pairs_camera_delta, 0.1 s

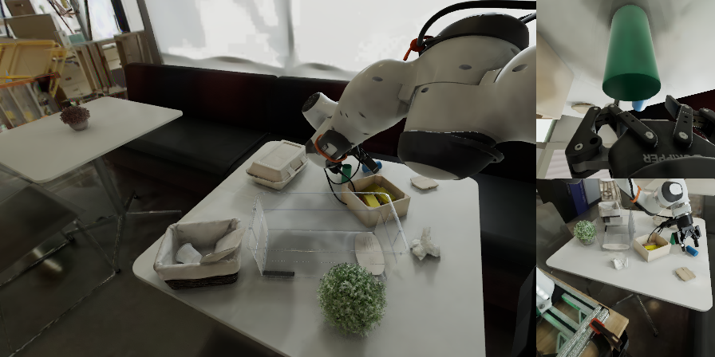R 347 -45 1010, 67 49 56, -29 -52 80, 80. Camera 573, -7 -83 -56

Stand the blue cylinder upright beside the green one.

position x=+0 y=+0 z=+0 grip=-39
